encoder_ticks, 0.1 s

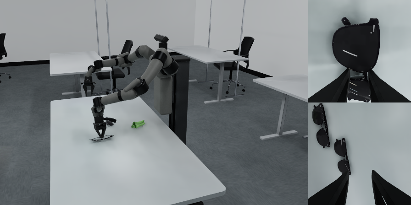R joints -36 60 -29 -113 -5 41 -79, 529 -239 198, 6 26 -96, 98 -21 0, 35. L joints -48 23 -58 -66 -55 -50 -77, 505 151 31, -5 28 -96, -9 95 29, 28. Torso joints 618. Base. Camera 689 1755 840, -30 -89 -34, -95 32 0
1640,2731,1716,762,1989,2513,1145,35,1497,2311,1391,1301,1419,1484,1174,28,618,0,0,2048

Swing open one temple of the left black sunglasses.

1640,2731,1716,762,1989,2513,1145,35,1454,2356,1360,1222,1471,1490,1139,23,618,0,0,2048
